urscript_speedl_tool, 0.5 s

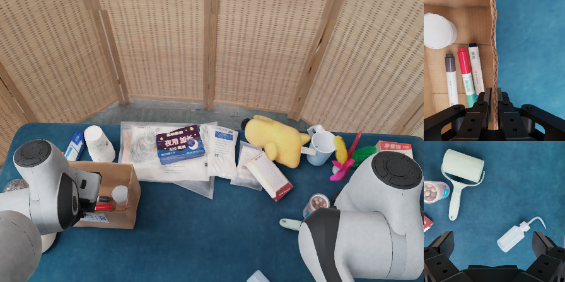R 281 817 229, 3 100 -2, -3 -2 -100, 85. L -327 979 342, 0 100 0, -6 0 -100, 4. Camera 1126, 2 87 50, 100 -2 0

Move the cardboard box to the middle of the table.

speedl(in_tool([0.000, 0.000, 0.000, 0.00, 0.00, 0.00]), a=5) # right
rq_move(0) # right
speedl(in_tool([-0.001, 0.001, 0.002, 0.00, 0.00, 0.00]), a=5) # left
rq_move(255) # left
